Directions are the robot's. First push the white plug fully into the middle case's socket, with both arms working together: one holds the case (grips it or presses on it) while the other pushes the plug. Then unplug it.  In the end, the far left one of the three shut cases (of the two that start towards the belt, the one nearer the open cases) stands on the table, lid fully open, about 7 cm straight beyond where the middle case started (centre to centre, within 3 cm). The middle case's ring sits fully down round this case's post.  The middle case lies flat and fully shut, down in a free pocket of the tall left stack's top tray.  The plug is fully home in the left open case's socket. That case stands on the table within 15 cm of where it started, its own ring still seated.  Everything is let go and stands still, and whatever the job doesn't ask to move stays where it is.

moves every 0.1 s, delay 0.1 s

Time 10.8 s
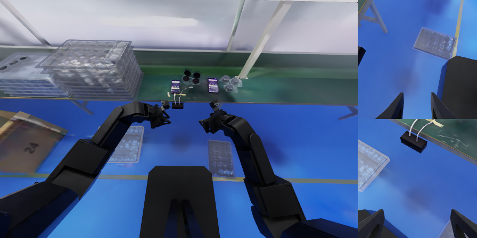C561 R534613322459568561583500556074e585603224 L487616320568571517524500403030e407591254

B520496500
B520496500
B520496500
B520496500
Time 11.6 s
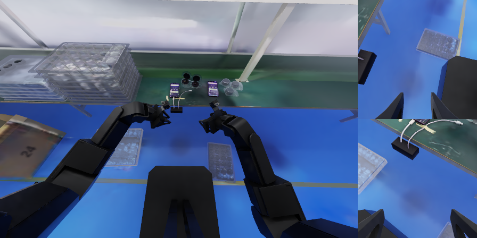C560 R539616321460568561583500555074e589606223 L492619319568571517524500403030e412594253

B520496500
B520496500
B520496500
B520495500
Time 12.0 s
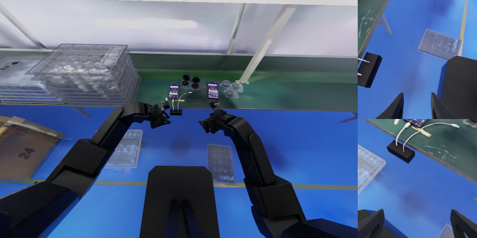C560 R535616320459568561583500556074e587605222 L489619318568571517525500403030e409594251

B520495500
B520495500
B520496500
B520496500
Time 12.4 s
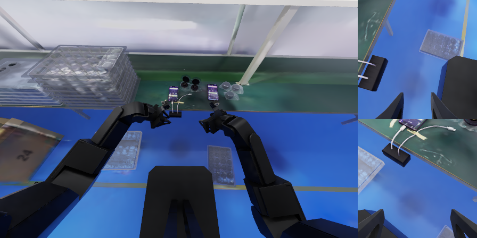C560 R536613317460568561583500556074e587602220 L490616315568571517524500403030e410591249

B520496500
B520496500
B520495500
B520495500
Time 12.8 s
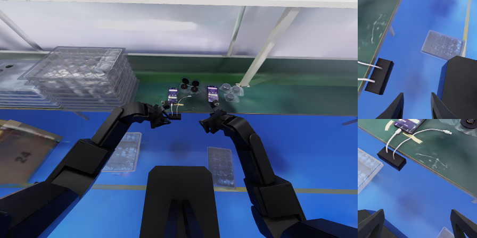C561 R535616317459568561583500556074e586605219 L488619314568571517525500403030e408594248

B520495500
B520495500
B520496501
B520496500
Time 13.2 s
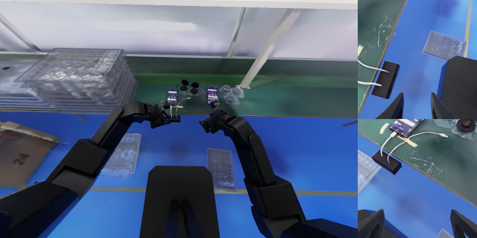C560 R539614321460568561583500555074e589604223 L493617319568571517524500403030e412592253

B520496500
B520496500
B520495500
B520495500
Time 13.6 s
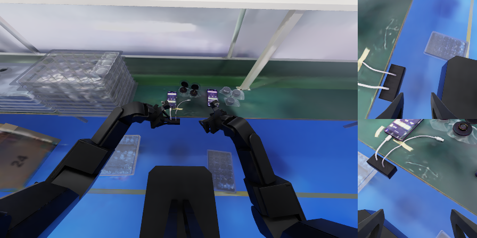C560 R538613319460568561583500556074e589602221 L492616317568571517524500403030e412591251

B520495500
B521496500
B521496500
B521496500
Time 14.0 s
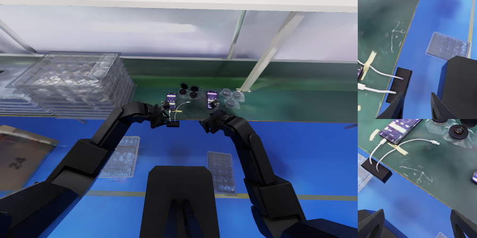C561 R535618318459568561583500556074e586608220 L489621316568571517525500403030e409596250

B520495500
B520495500
B520495500
B520495500
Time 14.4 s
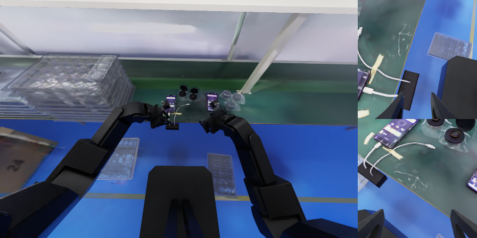C560 R535614319459568561583500556074e586604222 L489617317568571517525500403030e409592251

B520495500
B520495500
B520495500
B520496500
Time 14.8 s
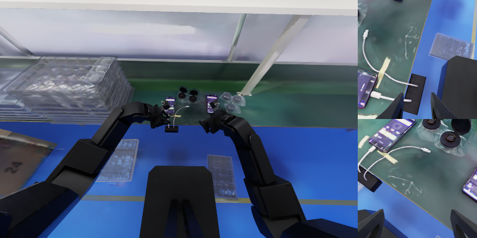C559 R537613319460568561583500555074e587603221 L491616317568571516524500403030e410591252

B520496500
B520496500
B520495500
B520495500
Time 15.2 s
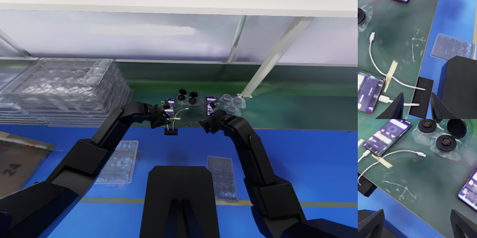C561 R536615318459568561583500556074e587605220 L490618316568571517524500403030e410593250

B520495500
B520495500
B521495500
B521495500
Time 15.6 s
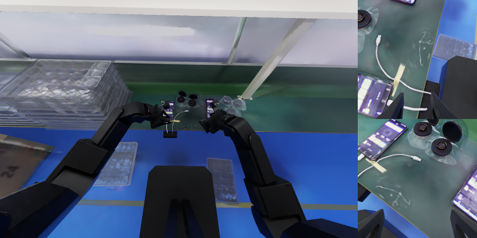C560 R535614318460568561583500555074e586604220 L489617316568571517524500403030e408592250

B521495500
B520495500
B520495500
B520496500
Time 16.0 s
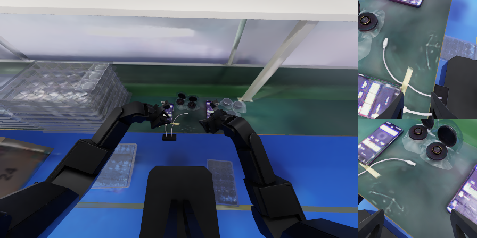C560 R536614322459568561583500556074e587603224 L489617320568571517525500403030e409592253

B520496500
B520496500
B520495500
B520495500
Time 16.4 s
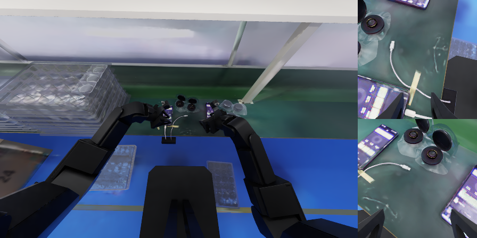C560 R534613321460568561583500556074e584602223 L487616319568571517524500403030e407591253

B520495500
B520495501
B520495500
B520495500
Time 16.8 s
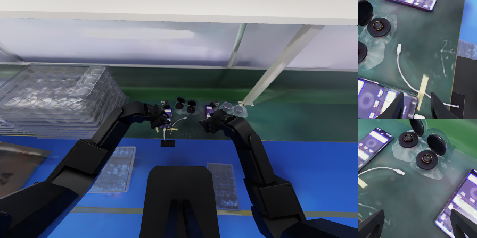C561 R536614316459568560583500556074e588604218 L490617313568571517525500403030e410592247

B520495500
B520495500
B520496501
B520496500
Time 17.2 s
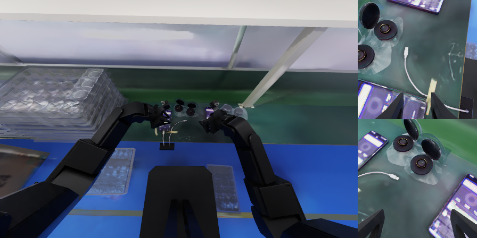C560 R535613316459568560583500556074e587602219 L489616314568571517525500403030e409591247

B520496500
B516496500
B511497500
B506498500
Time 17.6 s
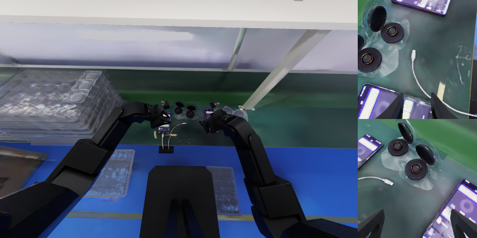C560 R533617318459568561583500556074e584606220 L487620316568571517524500403030e407595250

hold
hold
hold
L505505503501501500500
L510510505501503500500
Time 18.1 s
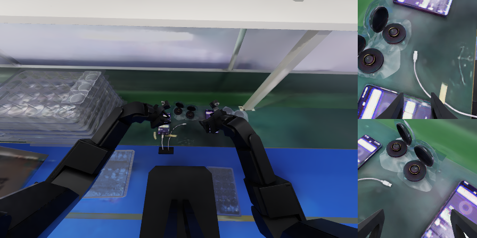C560 R537615319460568561583500555074e587604221 L490618317568571517524500403030e411593252

L516518509499504500500
L522519512500505499500
L520517511499505499500
L515515507499503499500
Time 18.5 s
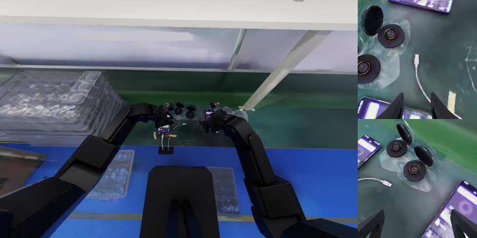C560 R537615319460568561583500555074e587604221 L496625320570571512517500401030e415594256

L512513507
L512509504
L512507503499502500500
L508502503
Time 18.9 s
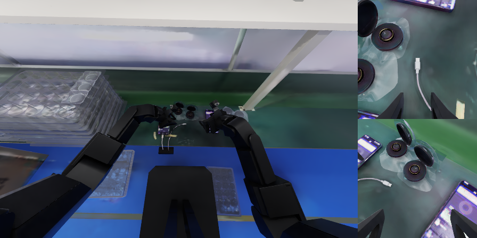C560 R537615319460568561583500555074e587604221 L499630321570571511516499401030e418595258

L507501504
L508503502
L510504502
L510502502
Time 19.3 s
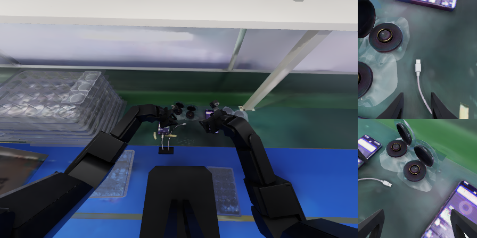C560 R537615319460568561583500555074e587604221 L501632322569571510516499401030e419595259

L508501502
L507501503
L507500502
L506498502
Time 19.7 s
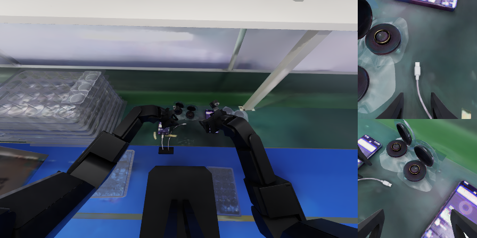C560 R537615319460568561583500555074e587604221 L502633322569571510516499401030e421595260

L505497502
L504497502
L504497502
L504497502
L504498501
L503499500
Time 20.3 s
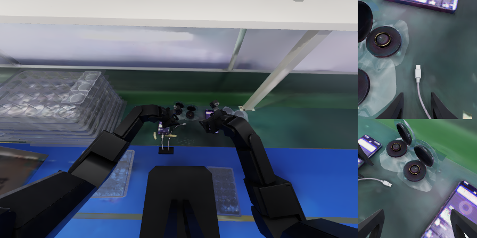C560 R537615319460568561583500555074e587604221 L503632322570571510515499401030e421596260

hold
hold
hold
L503503501
L507506501
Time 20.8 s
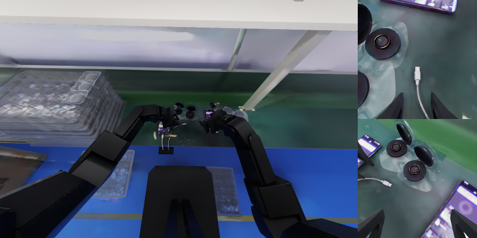C560 R537615319460568561583500555074e587604221 L503633323569571510515500401030e422596261

L512508501
L514509501
L512509502
L506505501
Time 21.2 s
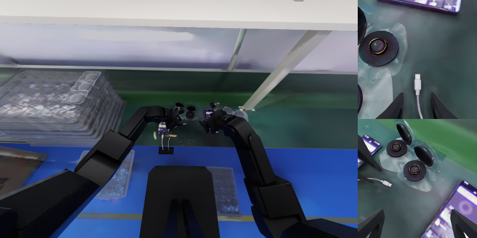C560 R537615319460568561583500555074e587604221 L508636323570571510515500401030e425597262

L503505501
L503505501
L504506501
L504504500
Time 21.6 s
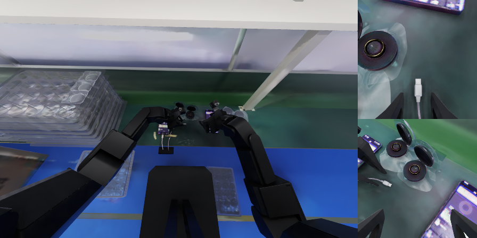C560 R537615319460568561583500555074e587604221 L509639323570571510515500401030e427597262

L503504500
L503505500
L503504500
L502502500
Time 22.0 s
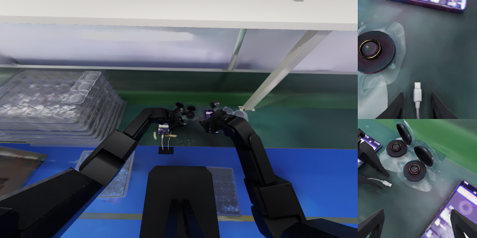C560 R537615319460568561583500555074e587604221 L511640323570571510515499401030e428597263

L501501501
hold
hold
hold
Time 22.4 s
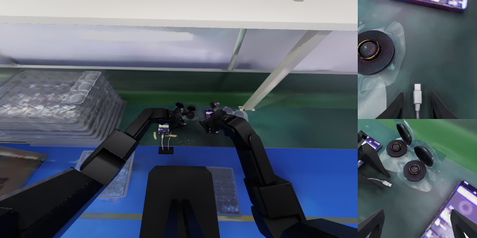C560 R537615319460568561583500555074e587604221 L511641324570571510515499401030e428597263

hold
L500500500501500500470
L500500500500500500470
L500499499500500500484
L500499500500500500493
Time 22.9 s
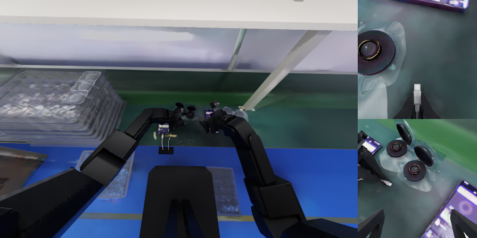C560 R537615319460568561583500555074e587604221 L511641324569571511515500401008e428597263

L500499500500500499493
L500499500500500500493
L494493494500498500493
L489485489500496500493
L485486476501493499493
L479493467501489500493
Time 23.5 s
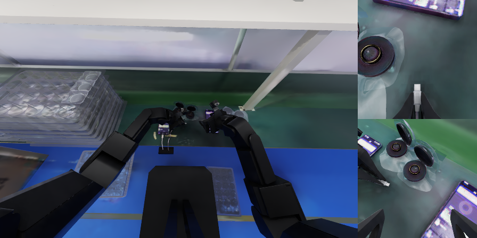C560 R537615319460568561583500555074e587604221 L510636321569570515520500402008e427599256

L478497461500488501493
R496506504501501501500 L482493463500489499493
R492513508502502502500 L483490468501490499493
R485524513503503502500 L484494477501493501493
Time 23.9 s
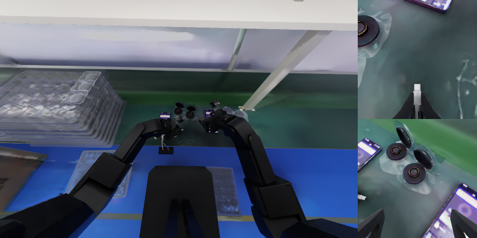C560 R537615321460566564584498555074e586605221 L505635308567570525536499407008e423602239

R479529515502503503500 L488497484501496501493
R477527511500502504500 L491498492
R482521511501502503500 L491500495
R486515512501502502500 L491503496
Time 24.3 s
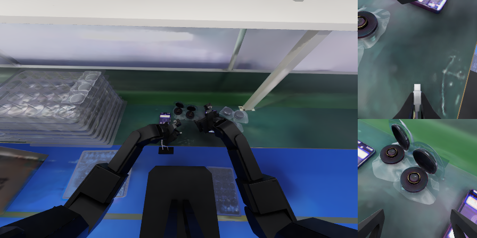C560 R531624325460561568586498551074e581606222 L503633304567569528539499408008e422603232

R487513510 L491504497
R487510509500501502500 L491504497
R491506506 L492504497
R491505505 L494503498
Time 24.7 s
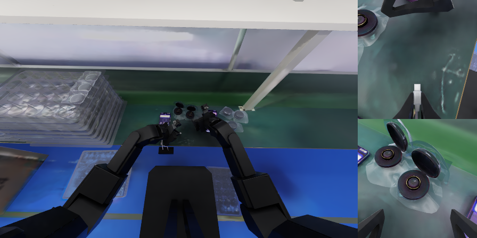C560 R529629328461561569587499550074e579607224 L502634304565570528539500408008e422602232

R491503506 L497500499
R490504508
R489504508
R490504507
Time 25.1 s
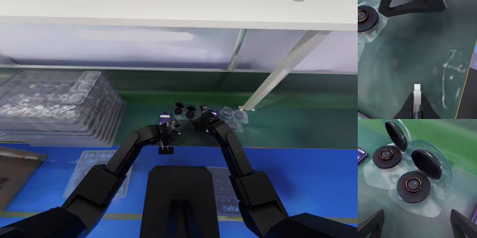C560 R528630330461561569587499550074e578607225 L501634304565570528540500408008e421602231

R491503506
R492501504
R493500503
R493499502
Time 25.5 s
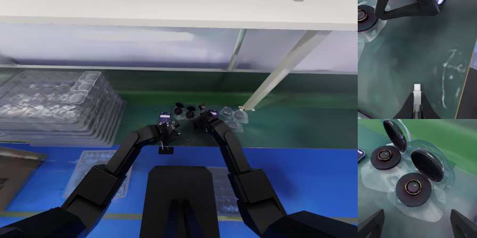C560 R528631331461561569587499550074e577607226 L501634304565570528540500408008e421602231

R493499502
R493499502
R493499502
R494499502
R498499502
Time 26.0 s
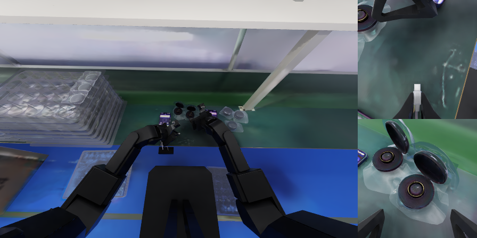C560 R526631331460561569587500550074e576607227 L501634304565571528540500408008e421602231

hold
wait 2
R498502503
R495504507
R492508510
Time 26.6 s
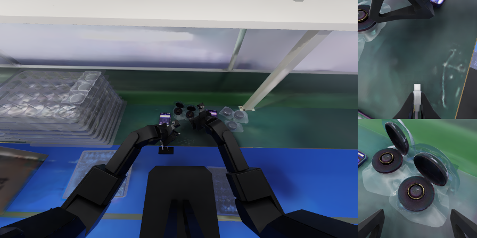C560 R525632333461561569587500550074e575608228 L501634304565571528540500408008e421602231

R492509511500499500500
R493510509
R497506505
R497506503
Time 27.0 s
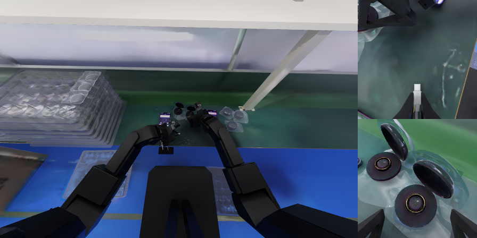C560 R523634337460560569586499550074e574608232 L501634304565571528540500408008e421602231

R497505503
R496507504
R497504503
R497505502
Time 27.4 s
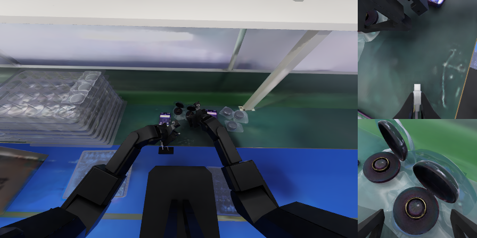C560 R522636338460560569586500550074e573608234 L501634304565571528540500408008e421602231

R498506503
R498504502
R498502501
R499501501
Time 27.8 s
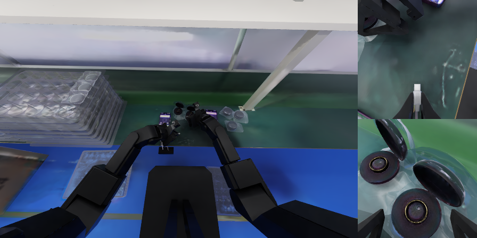C560 R522638339460560569586500550074e573608235 L501634304565571528540500408008e421602231

hold
hold
hold
hold
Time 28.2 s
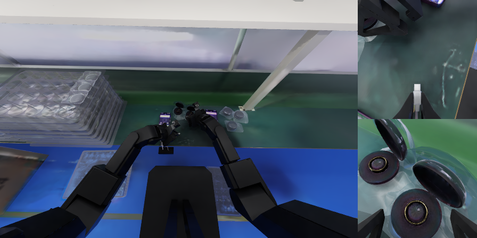C560 R521638339460561569586500550074e573608235 L501634304565571528540500408008e421602231

R499500500500500500469
R499500500500500500470
R500500500500500500482
R501500500500500500489
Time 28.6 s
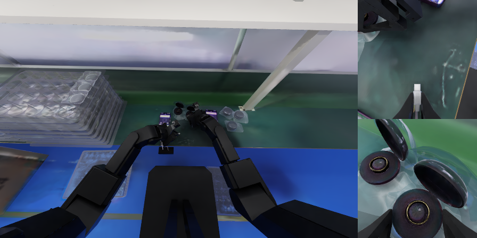C560 R521638339460561569586500550055e573608235 L501634304565571528540500408008e421602231

R501500500500500500489
R500500500500500500489
R501496497500499500490 L501501503
R501493494500498500490 L502502505
R501490490500493500490 L501504510
R500486487501490501490 L500507514
R505489485501486499490 L499507518
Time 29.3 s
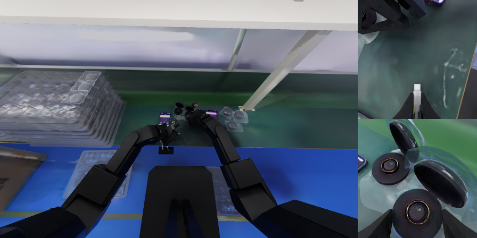C560 R518635337453560565582501558055e575607235 L501635305565570528540499408008e421602232

R507494483501482499490 L499507518
R506498482501481499490 L502507516
R507498484501481499490 L505506514
R505499483501481499490 L509503511
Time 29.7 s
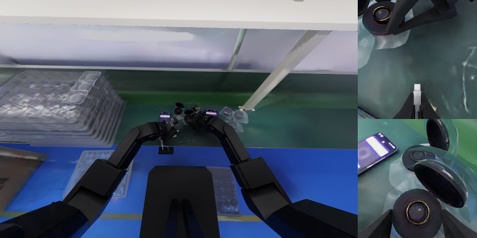C560 R517634328437559550563501578055e585604237 L499638311564571529541500409008e421602236

R506502483500482498490 L513501508
R507503490499490498490 L514499506
R507503492500492499490 L513499505
R504502489500490500490 L511499506
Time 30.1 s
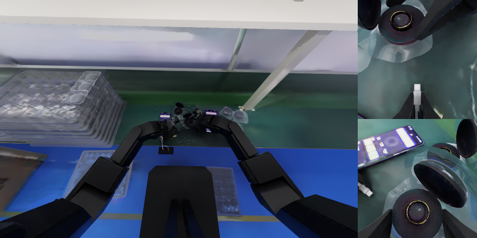C560 R517634322428559536545499589055e592601241 L500640312564572528540500409008e422602238

R507504491499492499490 L512498505
R509505496499497499490 L511497505
R506506496 L510497504
R505508494 L509498504
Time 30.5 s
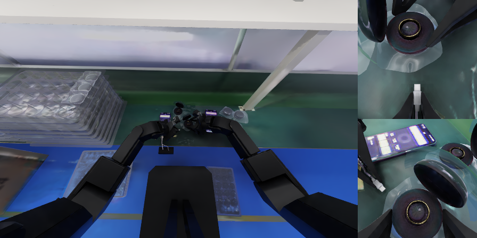C560 R517635321426559533540500592055e594600242 L501640312564571528540500409008e423602238

R507509494499499499490 L509497504
R506509496 L509497504
R506510498 L509497504
R506508498 L507497503
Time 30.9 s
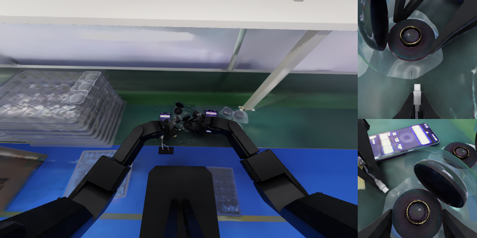C560 R517637320426559532540500592055e594600243 L503639313564571528540500408008e424603239

R505504498 L503499501
R505501499
R505501499
R505501499
R505501499
R504501499
R504501499
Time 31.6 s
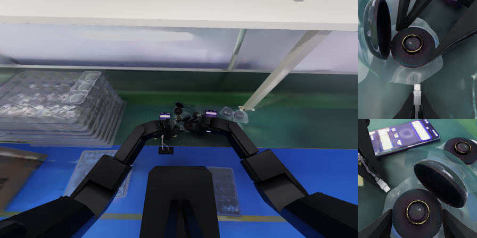C560 R517638320426560532540500592055e594600243 L503639313565571528540500408008e424603240

R502500499
hold
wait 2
L502500502
L505500504
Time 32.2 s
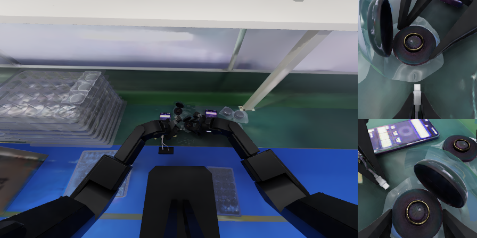C560 R518638320427560532540500592055e595599242 L504639313565571528540500408008e425603240

L506500506
L504500504
hold
hold
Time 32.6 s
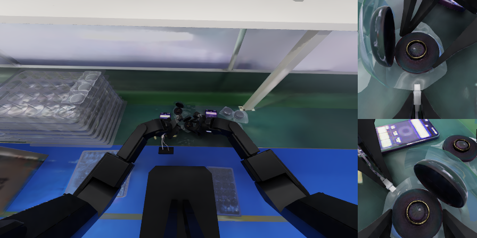C560 R518638320427560532540500592055e595599242 L505639315565571528540500408008e426603242

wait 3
L501501500
L503501501
L506500502
L508498503
L508498504
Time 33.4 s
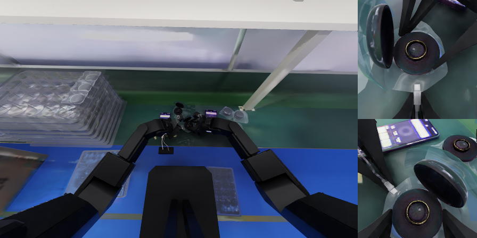C560 R518638320427560532540500592055e595599242 L507640315565571528540500408008e427603242

L508499504
L508499504
L508499504
L508498504
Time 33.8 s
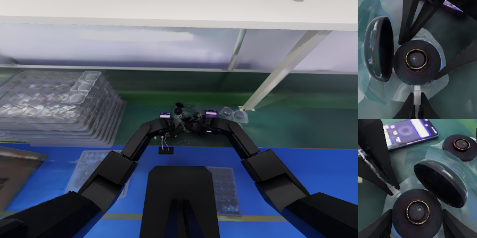C560 R518638320427560532540500592055e595599242 L509640316565571528540500408008e429604244

L508498504
L507498503
L506499503
L506499503
